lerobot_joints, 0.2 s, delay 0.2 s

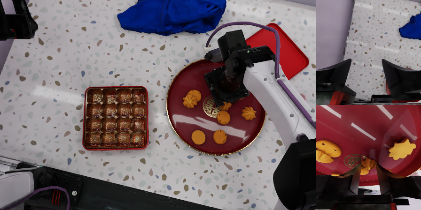R joints 24 126 96 -59 0 -9, 356 -148 18, 2 1 -100, 56 -83 0, 45. L joints 18 83 78 -41 4 4, 370 416 219, 68 15 -72, 22 -98 0, 89. Camera 145 19 735, 21 4 -98, 22 -97 1
{"right_j1.pos": 24.3, "right_j2.pos": 125.8, "right_j3.pos": 96.4, "right_j4.pos": -59.1, "right_j5.pos": 0.3, "right_j6.pos": -9.0, "right_grip.pos": 51, "left_j1.pos": 17.8, "left_j2.pos": 83.4, "left_j3.pos": 78.4, "left_j4.pos": -40.7, "left_j5.pos": 3.8, "left_j6.pos": 4.0, "left_grip.pos": 100}

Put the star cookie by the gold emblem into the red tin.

{"right_j1.pos": 24.6, "right_j2.pos": 122.0, "right_j3.pos": 98.7, "right_j4.pos": -62.1, "right_j5.pos": -0.7, "right_j6.pos": -8.9, "right_grip.pos": 35, "left_j1.pos": 17.8, "left_j2.pos": 83.4, "left_j3.pos": 78.4, "left_j4.pos": -40.6, "left_j5.pos": 3.8, "left_j6.pos": 4.0, "left_grip.pos": 100}
